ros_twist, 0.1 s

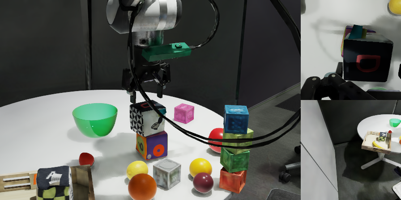R 583 -382 176, 0 1 -100, 46 89 1, 88. Camera 56 496 568, 47 -81 -36, -86 -51 0

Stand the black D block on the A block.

twist: {linear: {x: -0.006, y: 0.005, z: -0.116}, angular: {x: 0.00, y: 0.00, z: 0.00}}
gripper: {position: 0.088}
